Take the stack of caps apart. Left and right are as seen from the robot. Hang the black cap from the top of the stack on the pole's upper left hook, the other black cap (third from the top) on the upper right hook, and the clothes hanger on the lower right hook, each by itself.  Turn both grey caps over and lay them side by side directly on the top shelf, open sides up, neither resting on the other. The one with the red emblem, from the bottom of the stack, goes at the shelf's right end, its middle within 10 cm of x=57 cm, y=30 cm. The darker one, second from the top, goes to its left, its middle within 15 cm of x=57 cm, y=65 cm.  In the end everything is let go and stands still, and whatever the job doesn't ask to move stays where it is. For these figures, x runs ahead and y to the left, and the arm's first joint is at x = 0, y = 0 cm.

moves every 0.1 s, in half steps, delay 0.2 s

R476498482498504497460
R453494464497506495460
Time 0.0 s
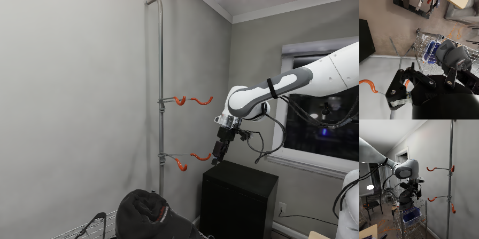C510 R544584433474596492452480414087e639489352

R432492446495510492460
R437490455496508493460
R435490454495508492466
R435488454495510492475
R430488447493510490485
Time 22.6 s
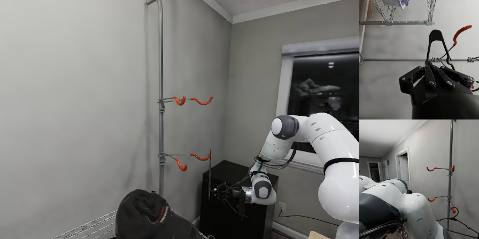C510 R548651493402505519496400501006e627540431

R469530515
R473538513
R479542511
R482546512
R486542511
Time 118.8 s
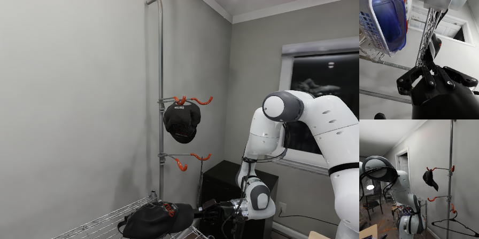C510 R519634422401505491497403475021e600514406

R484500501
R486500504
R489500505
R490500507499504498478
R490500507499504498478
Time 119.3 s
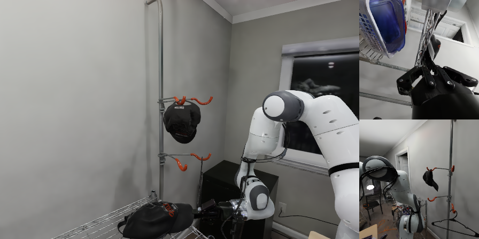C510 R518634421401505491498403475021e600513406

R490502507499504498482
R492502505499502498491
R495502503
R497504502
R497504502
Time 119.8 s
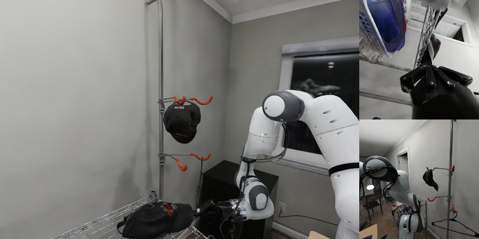C510 R517634422400505492497403475000e599513405

R497504502
R498504501
R498504501
R498504501
R498504501
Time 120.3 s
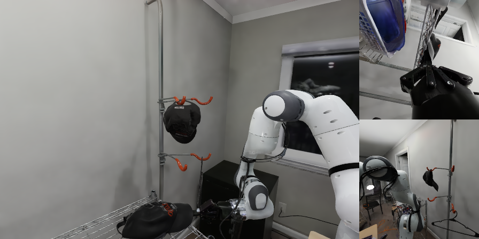C510 R517634422400505492497403475000e599513405

hold
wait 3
R504500500
R507498500
R511492498500500500524
R512486497500500500524
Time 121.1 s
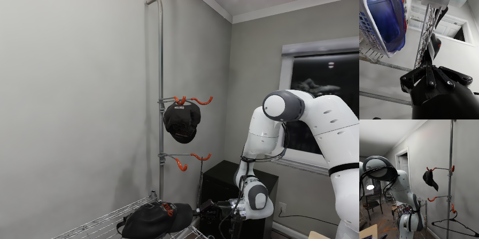C510 R516634422400506492497403475000e599513405

R512486497500500500521
R512488497500500500512
R512494497
R512498497
R511494498
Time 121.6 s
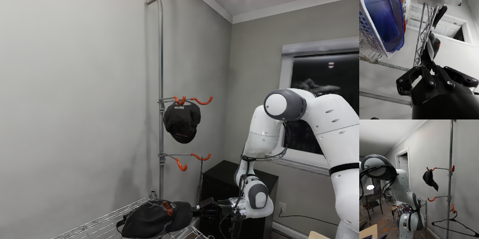C510 R516632422400506492497403475024e600512404

R511494498
R509492499
R506492498
R505492497
R503492498
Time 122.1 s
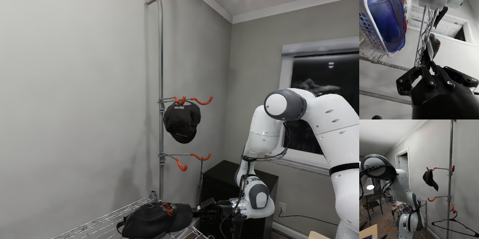C510 R518633422401507492496403475024e600512404

R502494499
R502496499
hold
hold
hold
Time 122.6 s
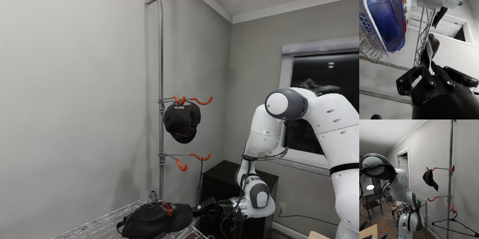C510 R518632422401506492496403475024e600511403

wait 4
R498504501
R497508502
R493508500
R488508500
R483508499
R478506500
R473506498
R468504499
R467504500
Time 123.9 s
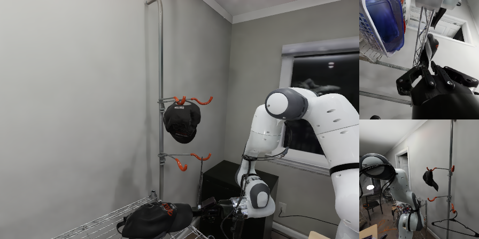C510 R518631421401505491497403475024e600511404

R466506503
R470508505
R473510506
R475510506
R477510508
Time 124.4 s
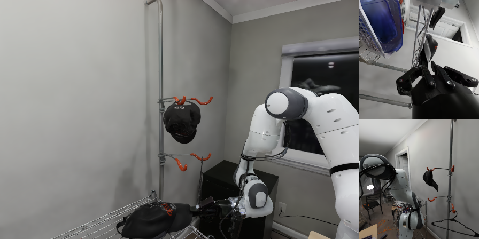C510 R516631420401504490498403475024e600511403

R478512507
R478512507
R481512503
R485512503
R491512501
R496512500
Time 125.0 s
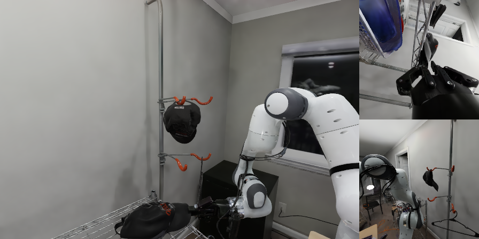C510 R513630421400504492498403475024e599511403

R497510499
R500510500
R500510500
R500510500
R499510498
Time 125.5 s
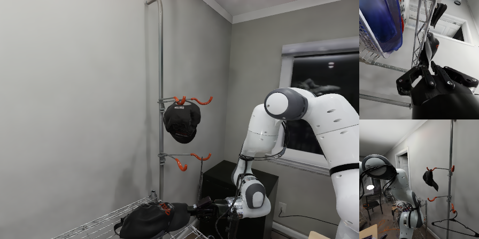C510 R513631421400505492498403475024e599511403

R499508498
R499508498
R499508498
R499508498
R499506498
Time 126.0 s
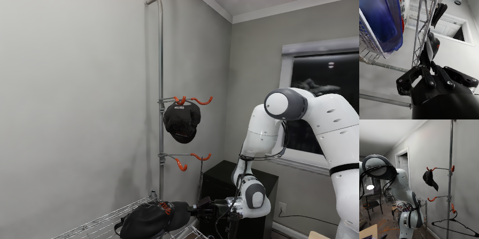C510 R513631421400505492497403475024e599512403

R499506498
R499506498
R499506498
R499506498
R499506498
R496504498
R495500496
R492498495
R490498495
R490496495
R490496495
R492496495
R494496494
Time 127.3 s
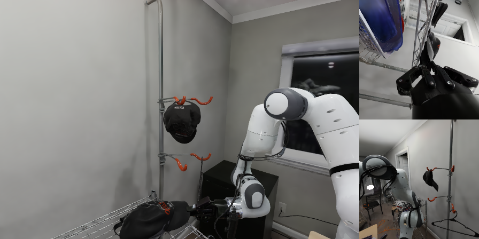C510 R512631421400505492497403476024e598512403

R497498495500500500476
R497498495500500500476
R498496494500498500479
R502490499501500502489
R504492500501500502491
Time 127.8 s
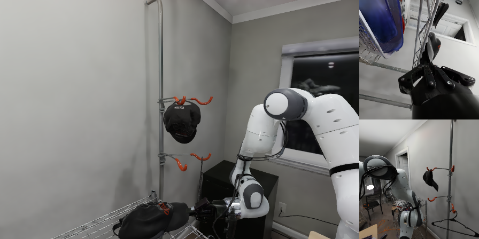C510 R510632421400506492496403476009e598512403

R506492498501500502491
R506492498501500502491
R506492498
R506492498
R506492498
R506492498
R506492498
R506492498
R506492498
R504492500
R506494501
R504496502
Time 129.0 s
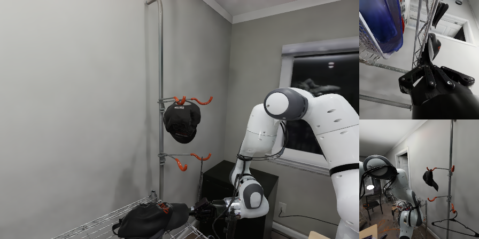C510 R511631420400506492496403476009e598511402

R504496502
hold
hold
hold
hold
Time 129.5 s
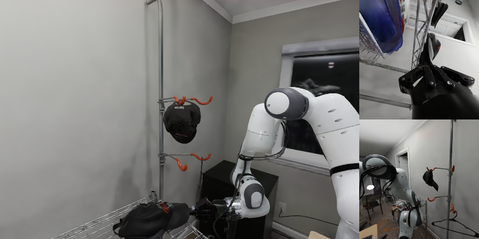C510 R511631421400505492497403475009e598511402

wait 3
R497480499
R497458499502498503491
R497430499505498504491
R499410498506498506491
R502394496504498507491
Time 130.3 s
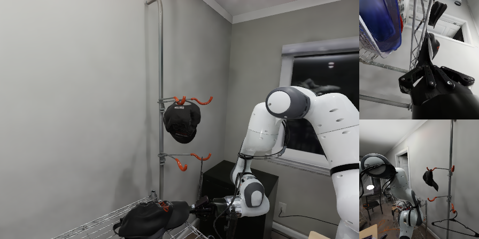C510 R511628421400504492498404474008e600509400

R504384495504500507492
R504414495
R506448494
R504480495
R502500496
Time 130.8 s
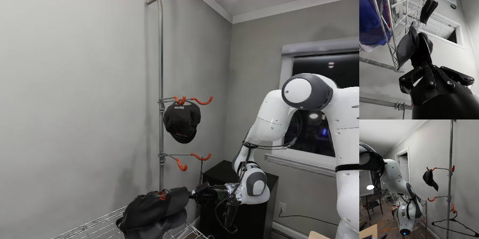C510 R511609421400499491504405468007e606501391

R500508500495500496493
R498508501495500496493
R498506504
R498506504
R497504502
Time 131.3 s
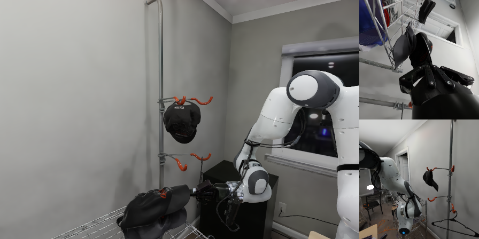C510 R511609420400499491504405469007e607499389

R497502502
R495500503
R494498502
R496498500
R496498500
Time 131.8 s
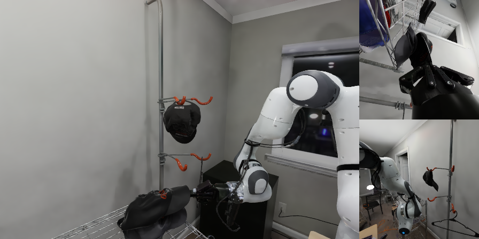C510 R511609421400500491503405470007e607499389

hold
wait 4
R502478499501498513493
R502456499502496525493
R502428499503494541493
R506416501504492550493
